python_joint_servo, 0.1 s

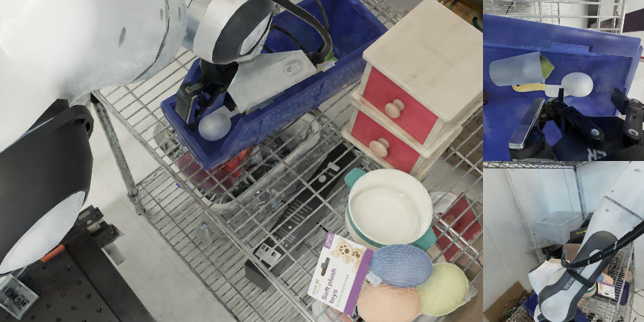R joints -2 49 20 -92 -12 124 -71, 594 177 56, -26 2 -96, -96 -6 26, 76. Camera 328 -250 885, 27 36 -89, 79 -61 0
arm.servo_j([-0.033, 0.852, 0.346, -1.613, -0.217, 2.159, -1.243])
arm.gripper.move(0.076)

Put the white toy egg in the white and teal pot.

arm.servo_j([-0.026, 0.871, 0.333, -1.617, -0.239, 2.201, -1.238])
